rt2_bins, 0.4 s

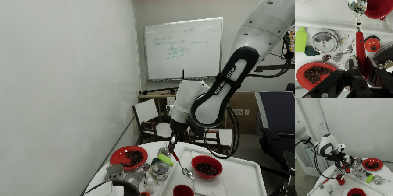R 646 31 255, 27 4 -96, -16 99 -1, 17. Camera 403 565 661, 54 -80 -25, -84 -54 -7

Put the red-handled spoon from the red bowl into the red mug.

0 128 147 133 130 116 128 254
